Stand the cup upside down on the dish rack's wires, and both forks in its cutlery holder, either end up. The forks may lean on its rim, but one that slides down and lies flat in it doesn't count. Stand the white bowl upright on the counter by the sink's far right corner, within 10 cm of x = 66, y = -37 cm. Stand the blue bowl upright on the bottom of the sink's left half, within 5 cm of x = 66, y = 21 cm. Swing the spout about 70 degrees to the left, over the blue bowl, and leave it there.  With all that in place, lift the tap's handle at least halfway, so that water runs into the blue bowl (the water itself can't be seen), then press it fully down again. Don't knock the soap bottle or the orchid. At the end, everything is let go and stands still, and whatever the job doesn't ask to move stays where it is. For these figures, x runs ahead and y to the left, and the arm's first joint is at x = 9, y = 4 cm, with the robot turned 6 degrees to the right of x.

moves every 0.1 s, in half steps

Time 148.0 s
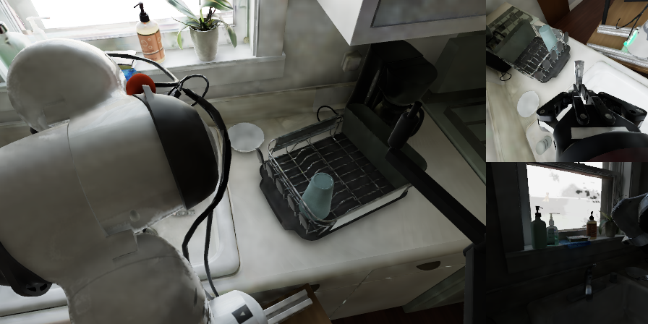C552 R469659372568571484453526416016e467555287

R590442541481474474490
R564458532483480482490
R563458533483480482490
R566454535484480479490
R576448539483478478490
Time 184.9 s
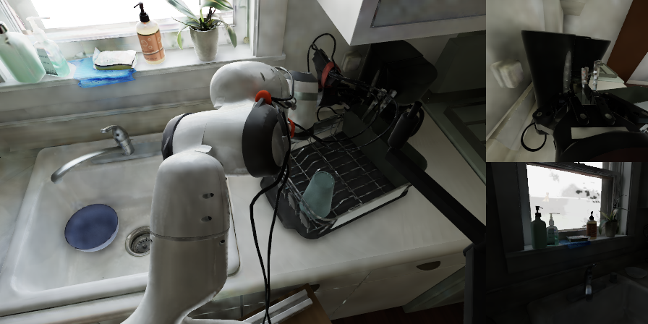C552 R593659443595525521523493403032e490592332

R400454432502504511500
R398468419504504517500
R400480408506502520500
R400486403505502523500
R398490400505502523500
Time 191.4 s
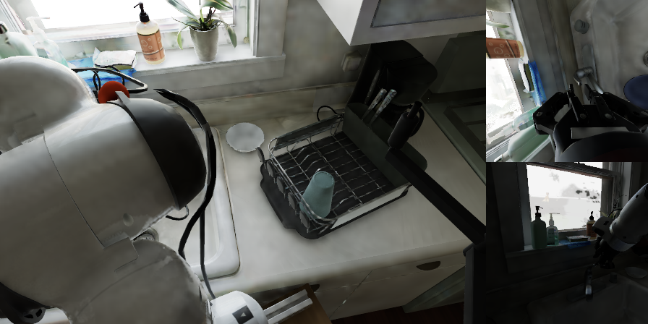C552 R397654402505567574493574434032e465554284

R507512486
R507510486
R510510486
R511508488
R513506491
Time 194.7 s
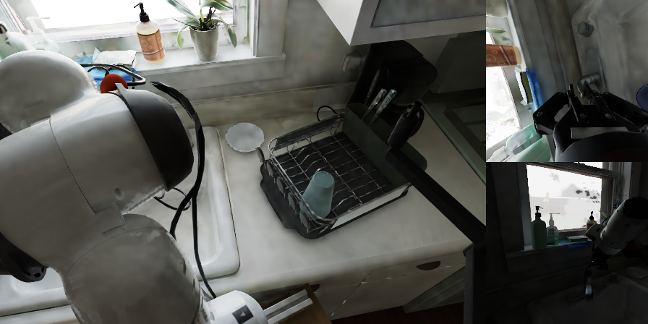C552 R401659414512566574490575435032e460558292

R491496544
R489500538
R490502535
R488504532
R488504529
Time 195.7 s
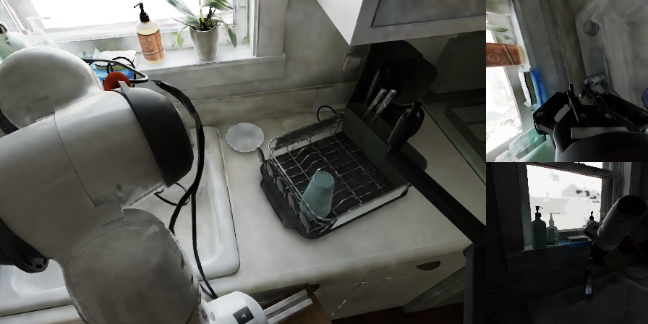C552 R401658419512567574490575434032e460559294

R488508515
R490506507
R493502500
R497500495
R500498493
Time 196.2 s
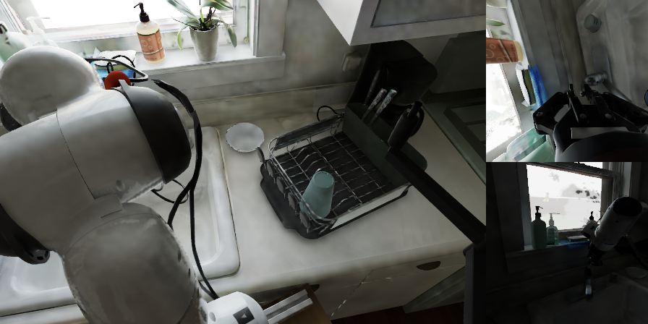C552 R399659421510567573490574434032e459561297

R503498493
R506500494
R506500494
R506500494
R506500494
R504500495
R504500495
R504506488
R501514480
R501518473
R499520469
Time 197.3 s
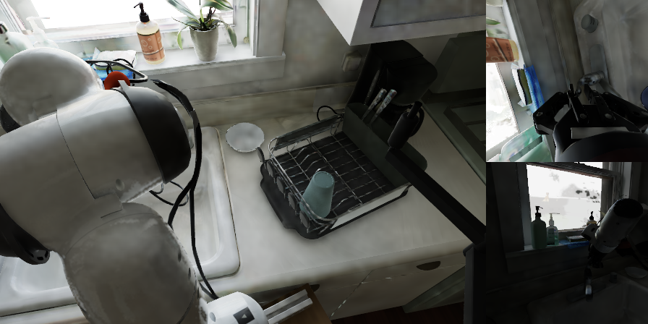C552 R399661418510568572491573432032e459560296

R500516467
R498512465
R499516462
R499518462
R500516467
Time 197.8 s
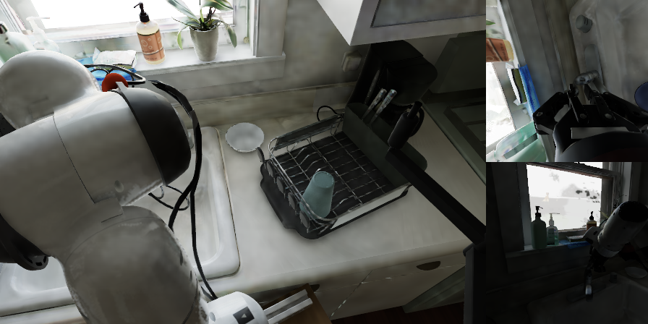C552 R398663414509568572491573432032e459560295

R500516471
R502514474
R502512477
R502508482504504499500
R502508482506504498500
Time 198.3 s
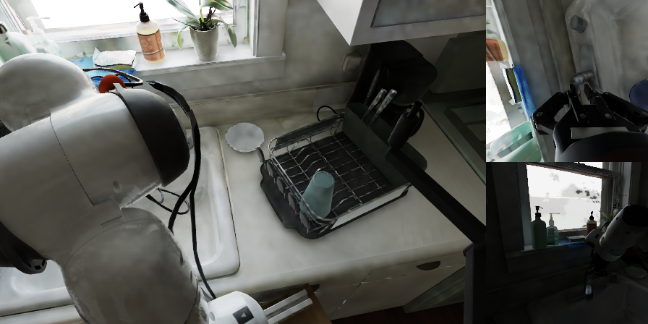C552 R398666410509569572491572432032e459559294

R502508482506502498500
R503506486506502498500
R503506486
R503506486
R503506486
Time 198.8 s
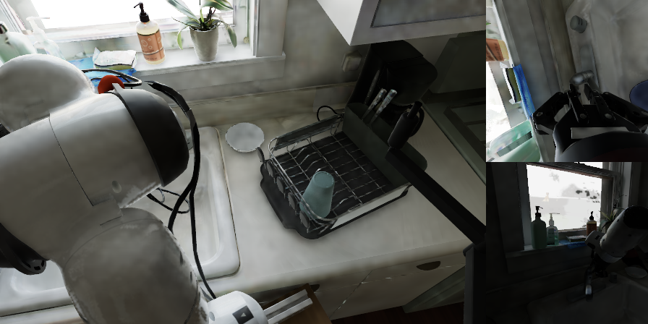C552 R398666410510568573491573433032e459559294

R503506486
R501506487
R501506487
R502506489
R502506489
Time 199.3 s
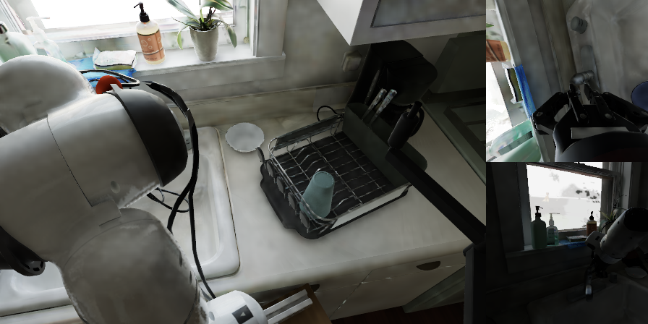C552 R398666410511567574491575434032e458559294

R502506489
R502506489
R501508490
R502508492
R502508492
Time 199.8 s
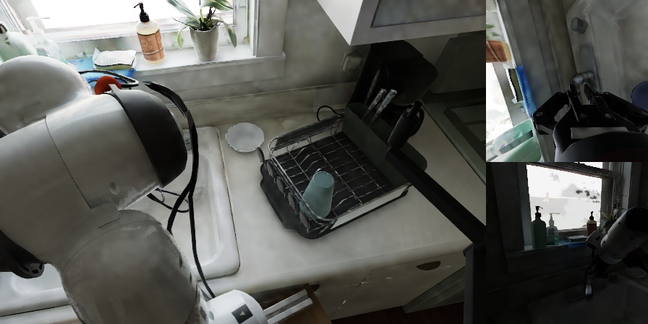C552 R398666409511566574491575435032e458559293

R502508492
R500508493
R500508493
R500508493
R500508493
R500508493
R501508494
R501508494
R502498499497500499512
R502490503497500499512
R502474499498500501520
R499456498498500501512
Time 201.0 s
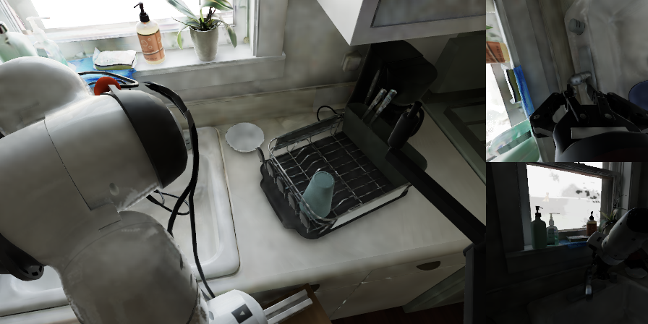C552 R398666407511567573490574434050e459559292

R496444483500500500522
R493432476500500500512
R496424464502500499518
R500420457501498497510
R505418449502498496514
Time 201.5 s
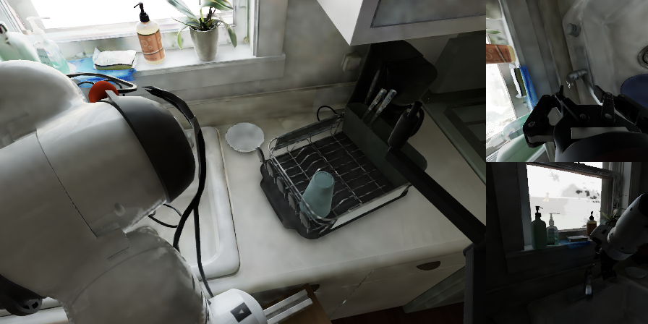C552 R397659398510568573489573433074e463555284

R510418443502498496506
R511424447502498496510
R511430455
R509440470501498497506
R507446481
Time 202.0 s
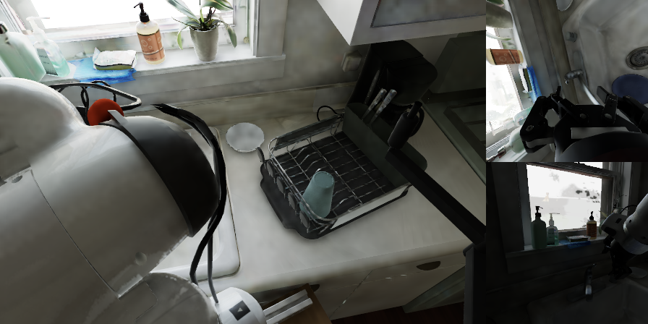C552 R398651386510568573489574433086e469551273

R503454493
R500458500
R498464508
R496466515
R493468519
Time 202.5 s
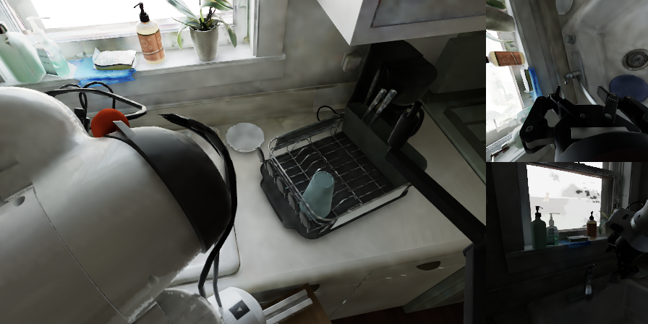C552 R400649383510568573490574433086e472551269

R493470522
R493470522
R491470523
R491470523
R492476520
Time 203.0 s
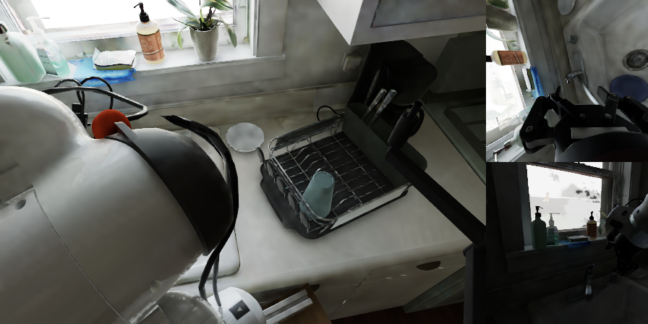C552 R399646384510568573491574433086e472551269

R494488516
R497498509
R499504506
R498508504
R497508502
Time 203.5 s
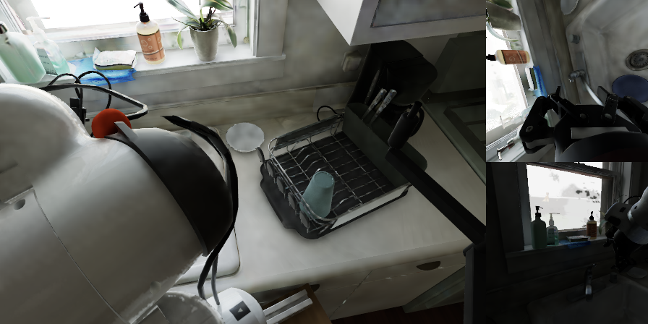C552 R399645385511567573491574434086e472551269

R497506502
R497504502
hold
hold
hold
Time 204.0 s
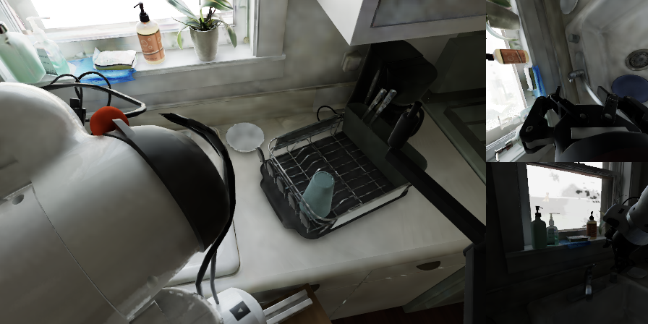C552 R399646385511567573491574433086e472551270

hold
hold
hold
hold
hold
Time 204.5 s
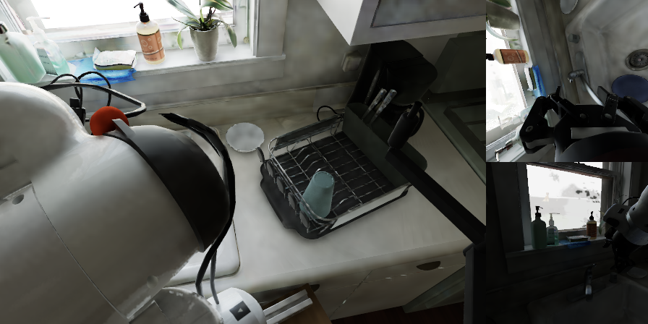C552 R399645385511567573491574433086e472551270

hold
hold
hold
hold
hold
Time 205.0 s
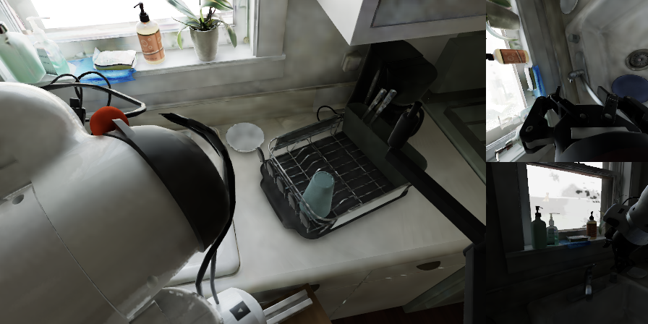C552 R399645385511567573491574433086e472551270

done
